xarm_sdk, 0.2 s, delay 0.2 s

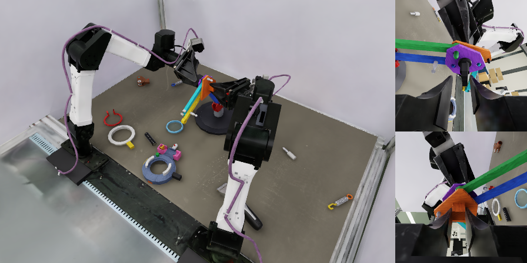R 379 -10 227, 24 97 0, 1 0 -100, 21. L 378 69 221, -1 -100 -3, -44 -2 90, 31. Camera -230 -399 776, 54 42 -73, 60 -80 -1
right.set_servo_cartesian([378.9, -10.2, 227.0, -90.0, -0.4, -14.0])
right.set_gripper_position(208)
left.set_servo_cartesian([377.7, 69.5, 221.5, 92.0, -25.9, -1.3])
left.set_gripper_position(299)

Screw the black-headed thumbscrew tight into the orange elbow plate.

right.set_gripper_position(6)
left.set_servo_cartesian([378.8, 69.4, 226.7, 91.9, -27.2, -1.1])
left.set_gripper_position(298)
